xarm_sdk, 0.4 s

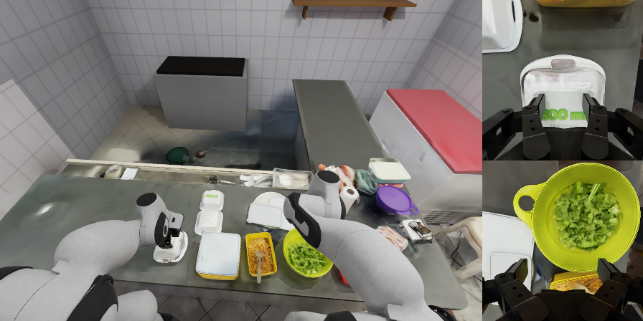R 385 -310 217, -2 3 -100, -100 2 2, 85. L 331 277 115, -1 -3 -100, -100 0 1, 46. Camera -60 -70 1072, 69 5 -72, 7 -100 0
right.set_servo_cartesian([385.2, -309.8, 216.7, 178.6, 1.5, -91.0])
right.set_gripper_position(846)
left.set_servo_cartesian([331.4, 276.7, 114.5, 179.5, -1.8, -90.1])
left.set_gripper_position(463)

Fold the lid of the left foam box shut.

right.set_servo_cartesian([377.6, -395.9, 212.9, 179.8, 0.1, -90.7])
left.set_servo_cartesian([330.6, 274.6, 91.6, 180.1, 0.2, -90.5])
